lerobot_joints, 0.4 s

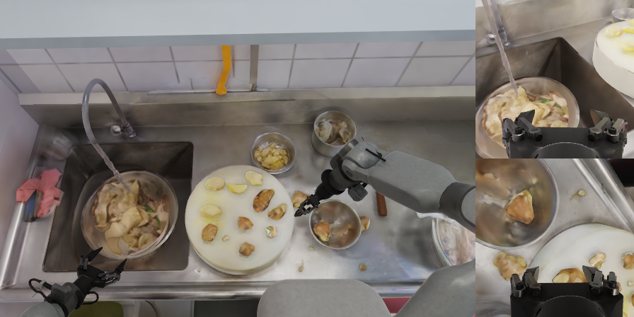R joints 67 54 -127 97 -69 41 28, 429 -142 148, -10 37 -92, -67 66 34, 72. L joints 97 -67 -89 -115 -5 28 73, 290 456 135, 74 -30 -60, -39 -92 -2, 89. Camera 54 53 1255, 45 1 -89, 0 -100 -1
{"right_j1.pos": 66.8, "right_j2.pos": 53.6, "right_j3.pos": -126.7, "right_j4.pos": 97.3, "right_j5.pos": -68.6, "right_j6.pos": 40.6, "right_j7.pos": 28.1, "right_grip.pos": 81, "left_j1.pos": 97.3, "left_j2.pos": -67.2, "left_j3.pos": -89.0, "left_j4.pos": -115.1, "left_j5.pos": -4.8, "left_j6.pos": 28.3, "left_j7.pos": 72.7, "left_grip.pos": 100}

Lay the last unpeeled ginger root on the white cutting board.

{"right_j1.pos": 69.3, "right_j2.pos": 54.3, "right_j3.pos": -135.7, "right_j4.pos": 97.0, "right_j5.pos": -101.0, "right_j6.pos": 22.6, "right_j7.pos": 44.4, "right_grip.pos": 80, "left_j1.pos": 97.3, "left_j2.pos": -67.2, "left_j3.pos": -89.0, "left_j4.pos": -115.1, "left_j5.pos": -4.8, "left_j6.pos": 28.3, "left_j7.pos": 72.7, "left_grip.pos": 100}
